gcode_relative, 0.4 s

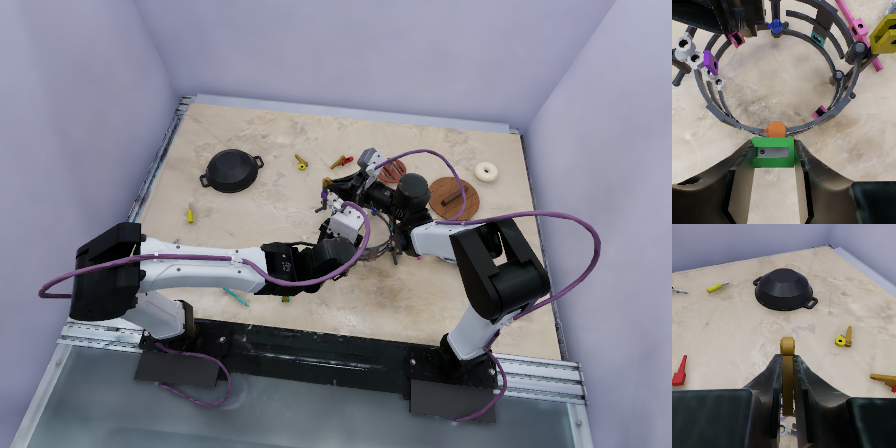R 352 2 181, 39 92 2, 92 -39 2, 8. L 219 -39 136, 78 -37 -51, -42 -91 0, 31. Camera -118 -37 864, 47 3 -88, 10 -99 2

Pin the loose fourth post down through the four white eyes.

T1 G91 G1 X-8.3 Y-8.1 Z2.6 A-0.8 B1.3 C0.3 S0.0
T2 G91 G1 X0.0 Y0.0 Z0.0 A0.1 B0.2 C-0.1 S0.2
